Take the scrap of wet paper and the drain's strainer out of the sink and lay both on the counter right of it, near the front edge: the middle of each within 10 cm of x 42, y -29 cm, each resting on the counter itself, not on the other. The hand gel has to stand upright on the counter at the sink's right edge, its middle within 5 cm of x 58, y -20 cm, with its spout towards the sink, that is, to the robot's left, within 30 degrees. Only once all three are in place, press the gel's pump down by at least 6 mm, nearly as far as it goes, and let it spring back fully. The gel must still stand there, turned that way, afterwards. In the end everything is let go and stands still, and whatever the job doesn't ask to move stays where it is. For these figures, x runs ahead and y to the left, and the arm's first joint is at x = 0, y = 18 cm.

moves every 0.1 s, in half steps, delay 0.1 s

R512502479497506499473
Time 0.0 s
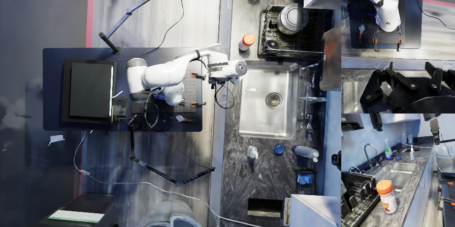C587 R546932311476597511499489599087e444857290

R522504457496514500473
R542506422493526499475
R560508394490534498485
R574508368488542497494
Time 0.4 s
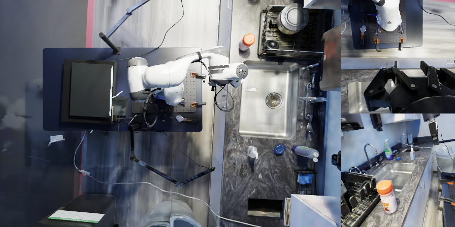C587 R549932306477597511506490599063e445856291

R585508354486548498500
R592506344484550498500
R595506341484552498500
R597508340484552498500
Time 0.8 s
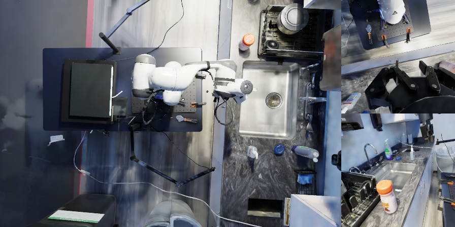C587 R559934285482598510528496596060e452853293

R597508340487552499500
R596508338487552499500
R598508337487552499500
R597508336487554499500
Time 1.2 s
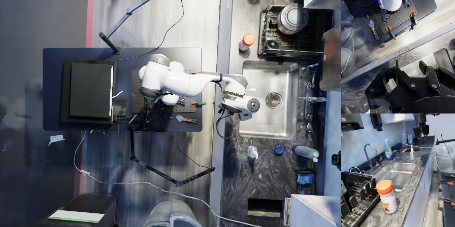C587 R571936262487599508552500586060e467849293

R597508336487554499500
R598508333488554499500
R598508333488552497500
R600510332488552497500
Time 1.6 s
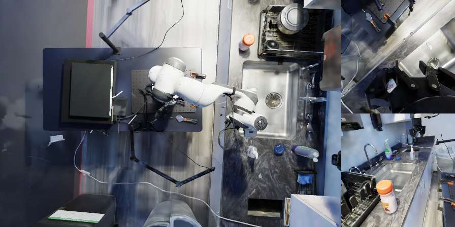C587 R583938239491599506573502569060e483847288

R601512334489554496500
R601516336492554497500
R603520339495554494500
R603526344497554493500
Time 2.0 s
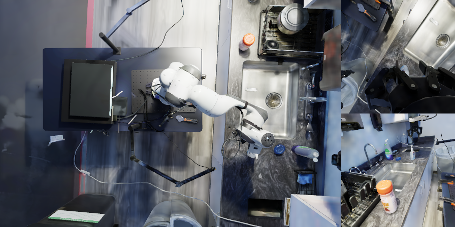C587 R595940216494600502588504547060e500850281

R600532347497552493500
R591534367498546495500
R582534384498540495500
R568526412498530495500
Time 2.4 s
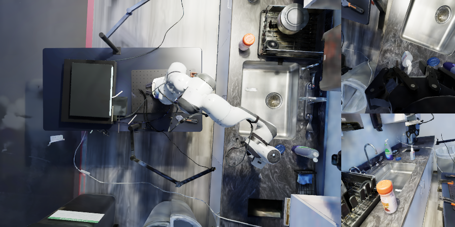C587 R605945195498600501597502525060e516857272

R554518434499524494500
R538504459500516496500
R529496476500510496500
R518490487501506497500
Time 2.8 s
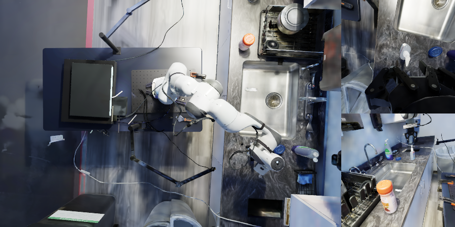C587 R612950186499600500599501514060e524863267

R513490494
R509492496
R508492499
R505496498
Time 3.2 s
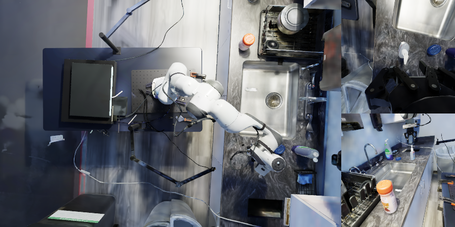C587 R613949185500600499599501513060e525864267

R504498498
hold
hold
hold
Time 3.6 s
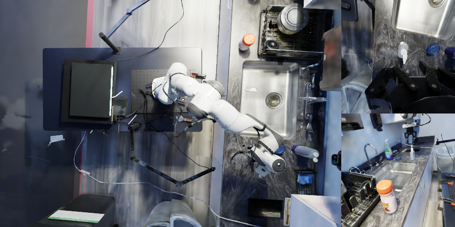C587 R613948185500600500599500512060e526865266

hold
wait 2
R494522507500504500500
R492546510500506500500
R489576514499508498500
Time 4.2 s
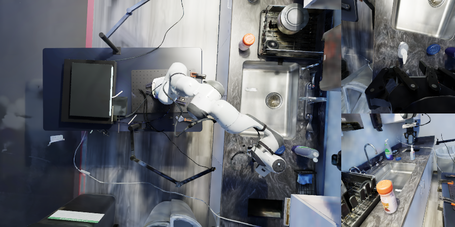C587 R613950185499600501599501511060e526865266

R491598513499508498500
R493606514498506496500
R497604512
R500586511
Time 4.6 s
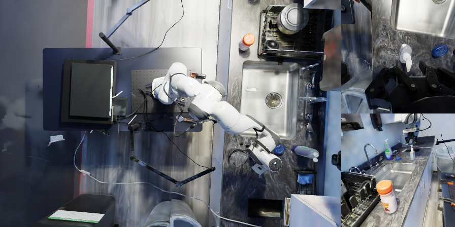C587 R612962186499600502600501507060e528867265

R502566510
R502538510497500497460
R504518509497498497460
R504506509497498497460
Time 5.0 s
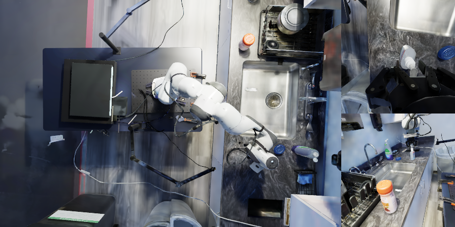C587 R611972186498600502600502506053e530869264

R504502509496498495460
R504502509496498495461
R504502509497498497471
R500502511498498496474
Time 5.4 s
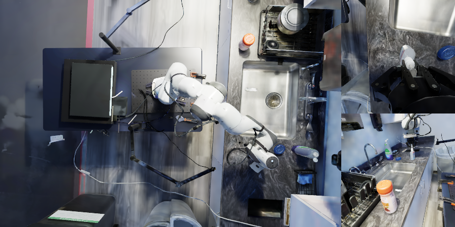C587 R612972186499600501600501507027e530868265

R498502510499500498474
R495502509499500498474
R494502507
R496502506
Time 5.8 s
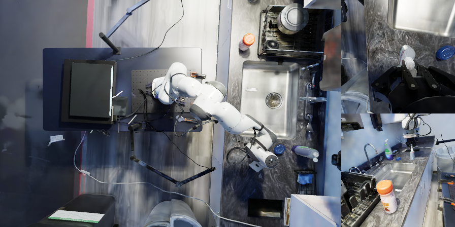C587 R612972186501600500600499507027e529868265

R495502504
R497502503
hold
hold
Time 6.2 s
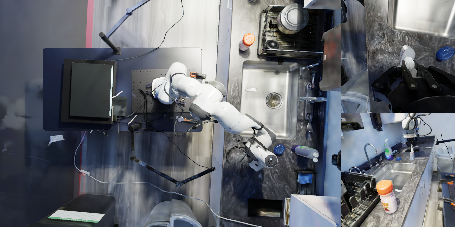C587 R612972187501600500600499507027e529867266

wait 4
R499488498
R499472498
R497462499
R499452498
R502454495
R503456492
R504462489
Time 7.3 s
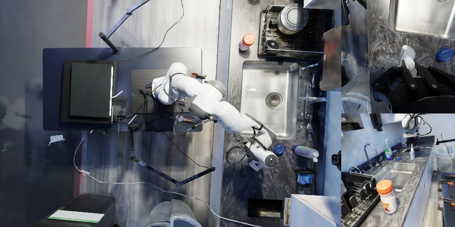C587 R611970188500600502600500507027e528866266

R503468488
R503470488
R505470487
R503472488
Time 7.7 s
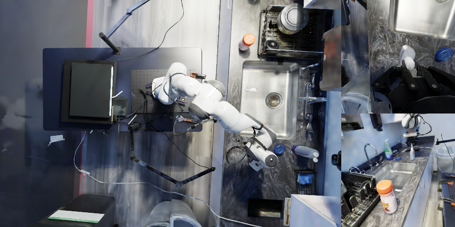C587 R611969188500600501600499507027e528866266

R502480490
R500490491
R499498494
R498504496
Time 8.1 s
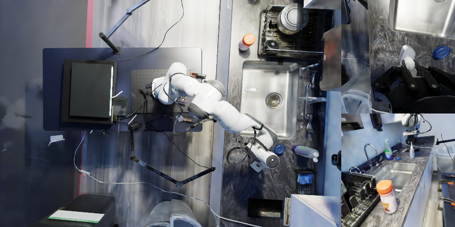C587 R612965187501600500600499507027e527866266

R499506498
R502506499
R502506499
R502506499
R502506499
R502504499
hold
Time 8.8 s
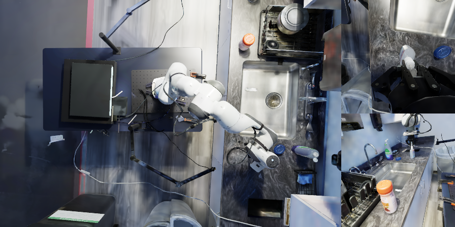C587 R612966187500600500600500507027e527866266

hold
R506500499500482500490
R510498502500464500490
R515498504500436500490
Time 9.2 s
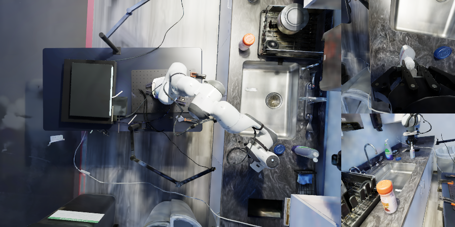C587 R612966187500600500599500510027e527866266

R518498505500418500490
R522498505502402499490
R521498504502394499490
R521498502502388499490
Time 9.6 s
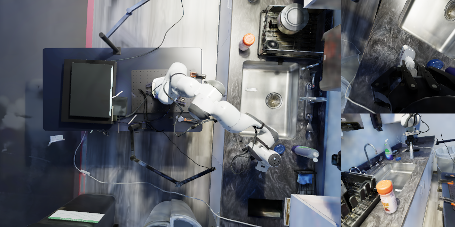C587 R615966189500600500584500554027e528866266

R521498502502386499490
R521498502502386499490
R521498504502386499490
R521498504502386499490
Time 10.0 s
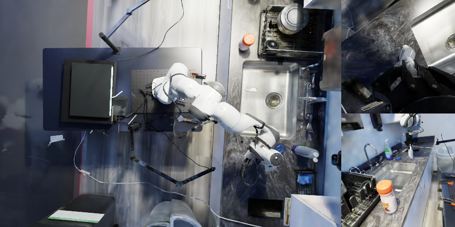C587 R617966190500600500548500587027e528867264

R523498503503386501490
R523496503502386499490
R525496502502386499490
R526496504502384499490
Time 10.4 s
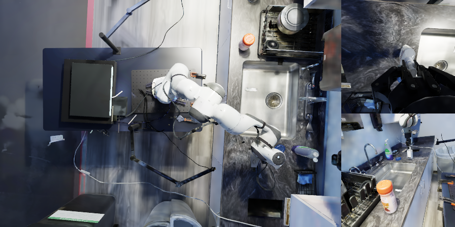C587 R620966191499600500493500600027e528868262

R524496505502384499490
R526496504502384499490
R526496504502386499490
R526498504502386499490
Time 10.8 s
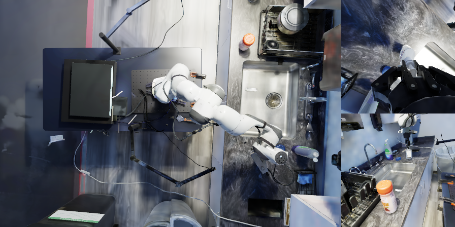C587 R623966192498600499434499575027e528870260

R526498504502386499490
R526502504504392498490
R525504502504396498490
R522508501504416498490
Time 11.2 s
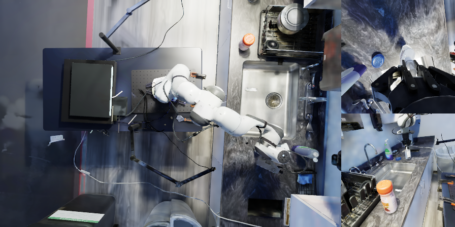C587 R625966193498600499407499536027e529871259

R520514500503432497490
R515520500503456497490
R511526500501474497490
R512526497501486497490
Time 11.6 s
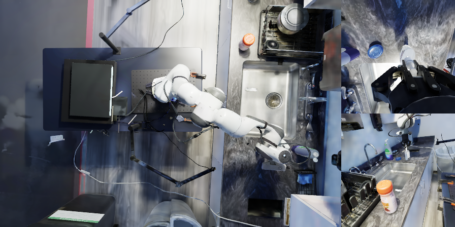C587 R626969194497600500400498506027e530873257

R514524498500490496490
R514514498501494493490
R516506497501494493490
R514504498501494493490
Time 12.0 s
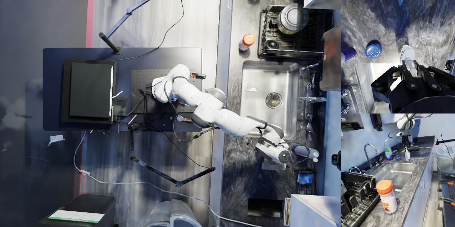C587 R626972194497600500400497503027e530874256

R513504499501494493490
R513502499499496494490
R513504499499496494490
R511502500500496496490
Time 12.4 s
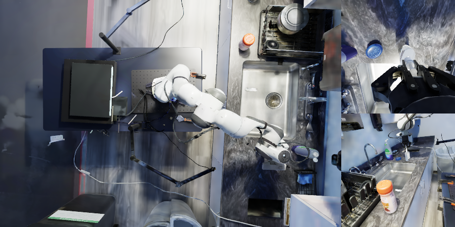C587 R627972193498600500400498502027e530874256

R505502502
hold
hold
hold
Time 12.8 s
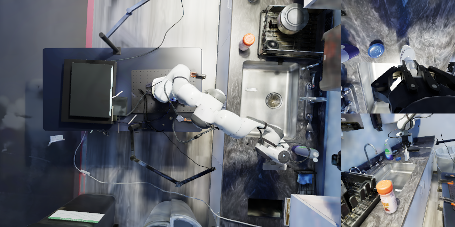C587 R628972193499600500400499501027e530874255

hold
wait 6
R498502501500500500529
R498502501500500500529
R498502501500500500529
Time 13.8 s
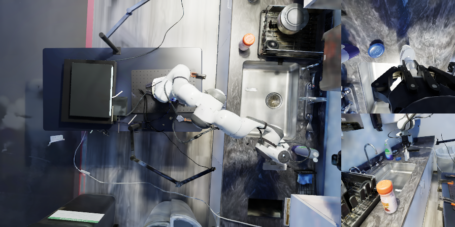C587 R628972193499600500400499501031e530874255

R498498501500500500520
R499496498500500500511
R501494497
R501494497
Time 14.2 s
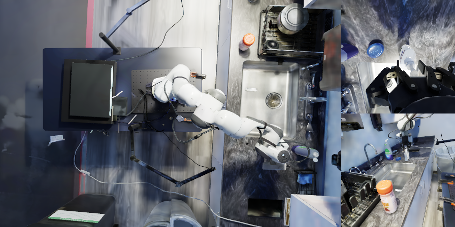C587 R628973194499600500400499501055e530874255

R501494497
R501494497
R501494497
R501494497
R500496500
hold
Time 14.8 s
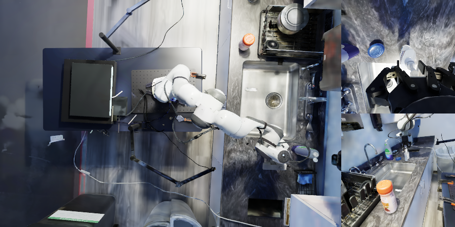C587 R628972193500600499400500501055e530874255

hold
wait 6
R498480516
R498458529
R500430557500504500500
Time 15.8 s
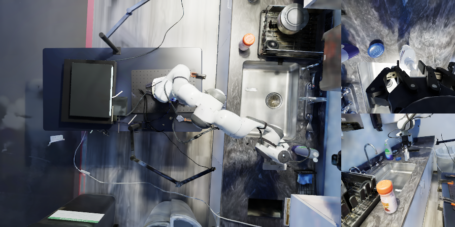C587 R628971194499600500400499500055e530873257

R498408584500508500500
R491424620501530502495
R481448651500548504495
R468494672500570509500
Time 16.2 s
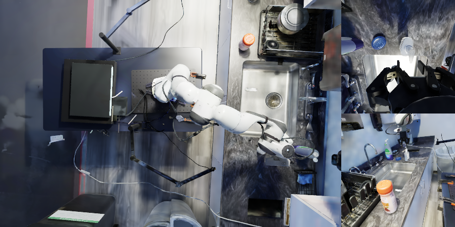C587 R629960204499600499400499506052e527868261

R459530681499586512500
R454554681499594512500
R453562673495598509500
R455562667491600509500
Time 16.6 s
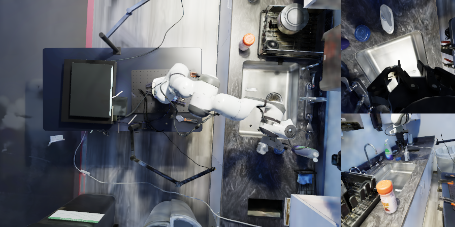C587 R626962231491600501410492544050e524861272

R456560665488602508500
R459562663487600506500
R462566660485598507500
R464582650486592504500
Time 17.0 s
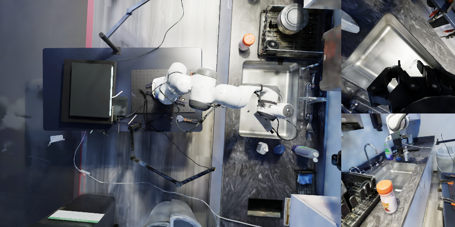C587 R620971256484599501442490581050e522859280

R469596641486588504500
R473618624488576503500
R480636610488568503500
R488654589492554501500
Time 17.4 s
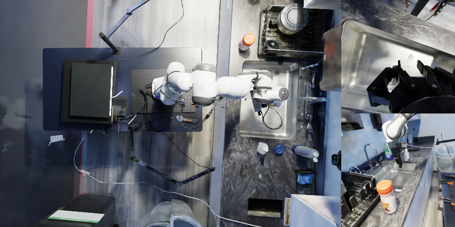C587 R615984278480598501478495597050e525859285

R493664571492546501500
R497654552494534501500
R502638539496526500500
R507604525496520500500
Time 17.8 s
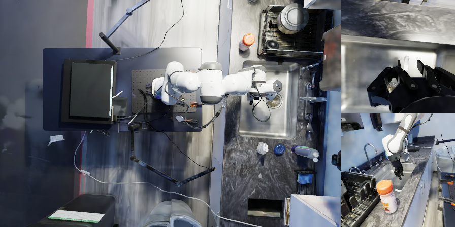C587 R612999290478598502498498600050e534865287

R509576516497516497500
R515544509497510497500
R517524503496508495500
R518512501496506495500
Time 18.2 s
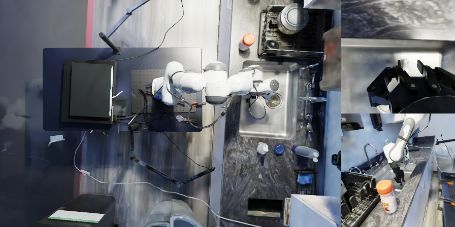C587 R611999292477597503503498600050e540870287

R516508502496506495500
R513510501497504497500
R512510501497504497500
R509510500
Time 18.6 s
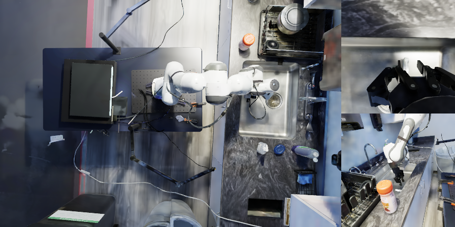C587 R612999292478597502505499600050e540871287

R507510501
R504508500
R504504498
hold
